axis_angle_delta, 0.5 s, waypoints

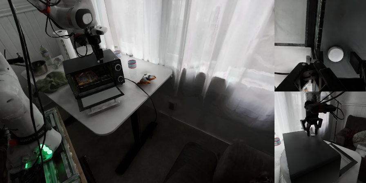R 442 283 219, 0 0 -100, 5 100 0, 52. Camera 168 -574 640, 41 65 -63, 81 -58 -7

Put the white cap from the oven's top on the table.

position: -0.1 -0.1 0.0; rotation: -0.78 -0.62 -0.10 0.1; gripper: 1.2
